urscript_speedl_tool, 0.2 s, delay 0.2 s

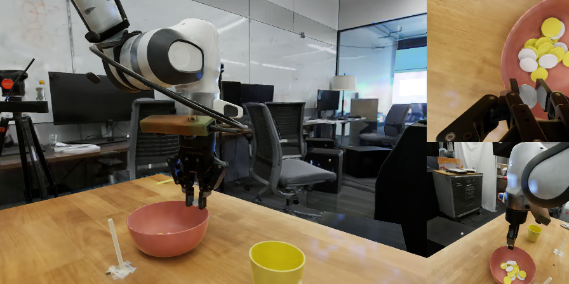R -38 198 524, -3 100 -3, -88 -1 48, 28. Camera 296, 0 14 99, 100 2 0

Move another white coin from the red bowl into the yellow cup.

speedl(in_tool([0.000, 0.001, 0.003, -0.01, 0.01, 0.00]), a=5)
rq_move(255)
